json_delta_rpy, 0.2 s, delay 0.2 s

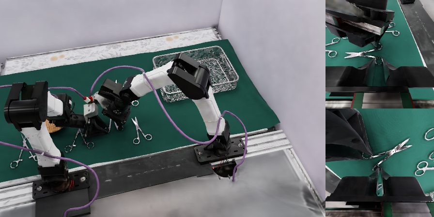R 215 62 17, 21 36 -91, 86 -51 -1, 5. L 204 122 18, -8 -94 -34, -100 8 0, 28. Camera -510 49 1008, 60 -14 -78, -23 -97 0

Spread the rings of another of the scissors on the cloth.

{"right": {"grip": 0.23}, "left": {"rotation": {"roll": 0.0, "pitch": 0.1, "yaw": 0.1}, "grip": 0.47}}
